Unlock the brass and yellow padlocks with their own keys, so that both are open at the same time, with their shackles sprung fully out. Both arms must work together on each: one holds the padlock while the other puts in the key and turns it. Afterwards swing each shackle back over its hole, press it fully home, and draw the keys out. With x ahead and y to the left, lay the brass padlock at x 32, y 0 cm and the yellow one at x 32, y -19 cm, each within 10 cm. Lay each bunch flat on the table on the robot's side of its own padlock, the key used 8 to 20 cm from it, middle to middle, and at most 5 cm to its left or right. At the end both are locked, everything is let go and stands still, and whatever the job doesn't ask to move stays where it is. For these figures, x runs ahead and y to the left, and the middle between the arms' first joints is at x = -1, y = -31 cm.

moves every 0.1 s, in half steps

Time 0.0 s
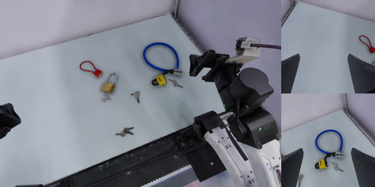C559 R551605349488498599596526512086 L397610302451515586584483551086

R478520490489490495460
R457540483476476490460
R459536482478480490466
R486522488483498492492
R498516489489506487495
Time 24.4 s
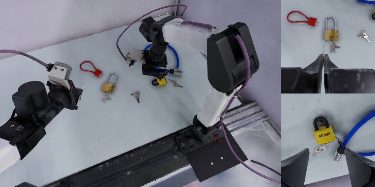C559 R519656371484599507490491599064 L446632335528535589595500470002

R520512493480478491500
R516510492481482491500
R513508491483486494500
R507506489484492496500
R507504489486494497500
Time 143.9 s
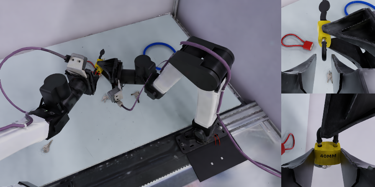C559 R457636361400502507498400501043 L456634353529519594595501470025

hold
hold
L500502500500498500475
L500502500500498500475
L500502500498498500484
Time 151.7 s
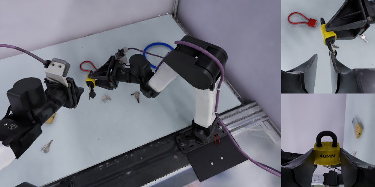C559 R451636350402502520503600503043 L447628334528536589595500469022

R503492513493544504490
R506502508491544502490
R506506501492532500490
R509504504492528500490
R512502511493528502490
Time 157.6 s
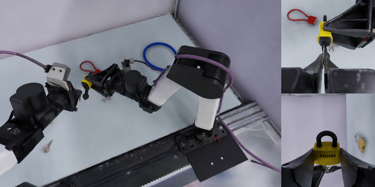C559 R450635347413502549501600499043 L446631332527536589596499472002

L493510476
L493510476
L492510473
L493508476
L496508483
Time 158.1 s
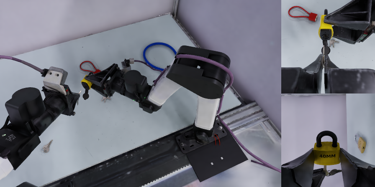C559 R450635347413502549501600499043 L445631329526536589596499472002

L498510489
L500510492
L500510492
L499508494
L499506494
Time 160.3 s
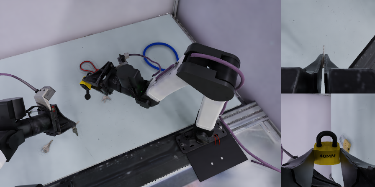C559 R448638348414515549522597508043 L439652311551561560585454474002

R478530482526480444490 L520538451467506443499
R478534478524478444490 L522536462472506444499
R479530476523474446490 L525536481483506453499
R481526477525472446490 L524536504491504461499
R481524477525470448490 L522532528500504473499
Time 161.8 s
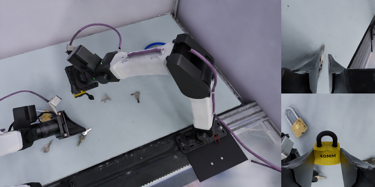C559 R435649345432568529566539564043 L441668311569552550566426486014

R501550471510458449490 L470402487502500499500
R507546473506464456490 L482420481
R508544475506464458490 L484430463498502501540
R506544475504462456490 L481436452497500505540
R506538477503468464490 L481444458499498506540
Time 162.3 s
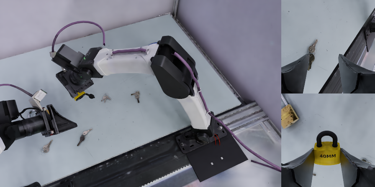C559 R432653344443579523559521578043 L436654309566552555569430484054

R504538474503464462490 L469444460506494516534
R509544471502460457490 L458456453508490525529
R503542472503456453490 L444462443508484535516
R501546469502452451490 L436460441511482542500
R516556467500454451490 L434462439507482547500
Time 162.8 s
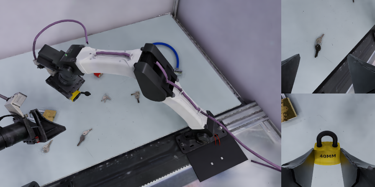C559 R426655344452586517545507589043 L426644302549556567583446484085

R529562466498456450490 L433468435501482548500
R539570468496466456490 L434470433497482549500
R538572470495472462490 L434470431495482548500
R537574474494480472490 L438472432491484547500
R530568476494486480490 L447478438488488540500
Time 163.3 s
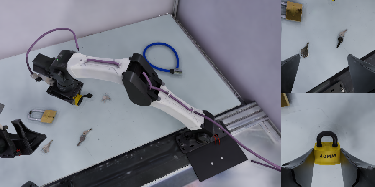C559 R428665342465593512531500595043 L413636293520563575597475496085

R524560477495490486490 L457482447486490534500
R518546478495492488490 L474490461489496522500
R511524480496494493490 L479490466489496520500
R505510481497494495490 L481488469492496517500
R509510481495494495490 L480482471494496517500
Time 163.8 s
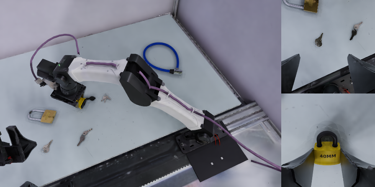C559 R429670342467594511530499595043 L407635287507568573599489502085

R511510480496494493490 L481480475494496515500
R513512480496494493490 L487484478495498513500
R512512482496494493490 L488486481495498511500
R514512485496496493490 L486486480495496511500
R514510491496498493490 L486484480495496511500
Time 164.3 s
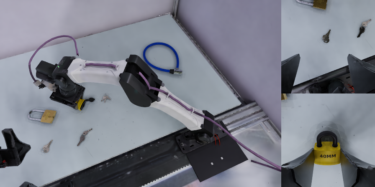C559 R429670340467594509527500596043 L404633284499570572600496504085

R514510495498500493490 L492484484496498509500
R513508499498500493490 L497488487497500505500
R513508499498500493490 L500490490
R513506499498500493490 L500492492
R511506498 L499490494
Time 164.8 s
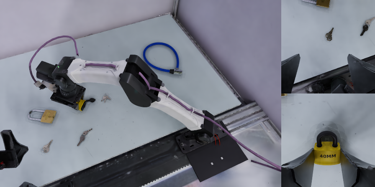C559 R430671339469595508527500596043 L403632283497571571600499505085

R506506499 L501490494
R502506500 L501492496
R498504501 L502498499
R495504503
R495504503
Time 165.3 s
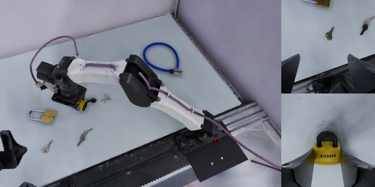C559 R431671339470595508527500596043 L403631282497571571600500505085

R495504503
R495504503
R495504503
R495504503
R496504501
R496504501
R496504501
R495504503
R495504503
R496504501
R496504501
R496504501
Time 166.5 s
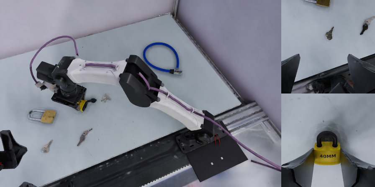C559 R431671339471595508527500596043 L403631282497571570600500505085

R496502501501502502517
R496502501501502502517
R496504501501502502516
hold
R506494499
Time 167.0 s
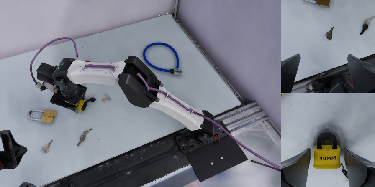C559 R429673339469595508527500596059 L403631282497571570600500505085

R506490499
R504488499
R509460498
R513434497
R517408496
R515382496
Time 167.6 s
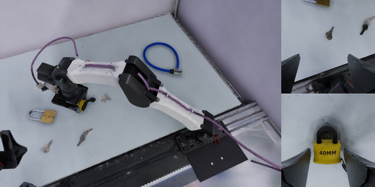C559 R432672338473596507527500596059 L403631282497571570600500505085

R540372497503504511527
R573372497505506514527
R596382496504508515519
R579386505508508525500
R554410515510510527500
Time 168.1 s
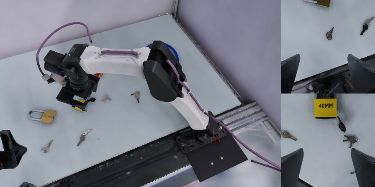C559 R448653335470595508528500596085 L403631282497571571600500505085

R554432515509510523500
R557444512507510520500
R557448510506508518500
R561436511507508520500
R557430512507508520500
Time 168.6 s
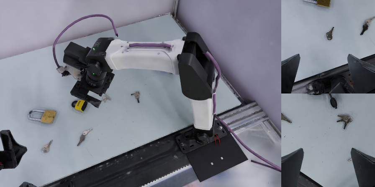C559 R461646336464593512532500595085 L403631282497571571600500505085

R555436509508508518500
R537452509506506516500
R531462507505506512500
R527472507504506509500
R529474507504506509500
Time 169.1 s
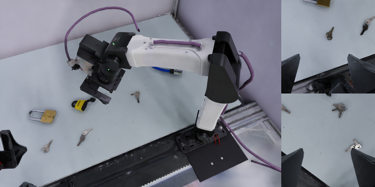C559 R470640335459590515534500594085 L403631282497571571600500505085

R529470507504506509500
R522468510503504511500
R517470508504504509500
R517476508504504507500
R516480504502502507500
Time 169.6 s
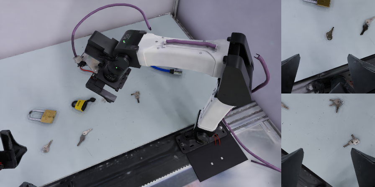C559 R474637336457589516536500593085 L403631282497571571600500505085

R517480504502502507500
R515478506502502507500
R509480506502502507500
R505484505503502505500
R503488505
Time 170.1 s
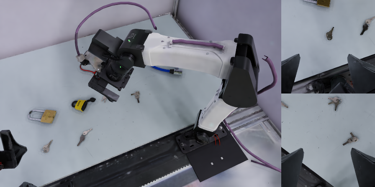C559 R476636336456588517537500593085 L403631282497571571600500505085

R503490505
R503488505
R503490505
R501490504
R501494502
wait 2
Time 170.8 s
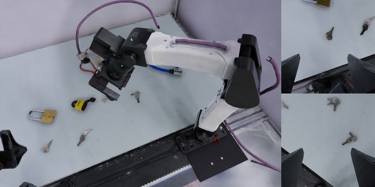C559 R476634336455587518537500593085 L403631282497571571600500505085

hold
hold
hold
hold
hold
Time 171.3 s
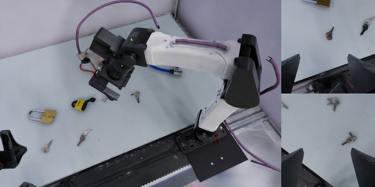C559 R476634336455587518537500593085 L403631282497571571600500505085

hold
hold
hold
hold
hold
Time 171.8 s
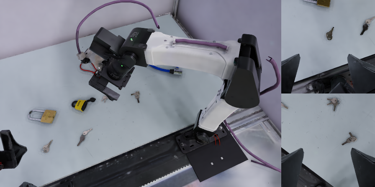C559 R476634336455587518537500593085 L403631282497571571600500505085

done
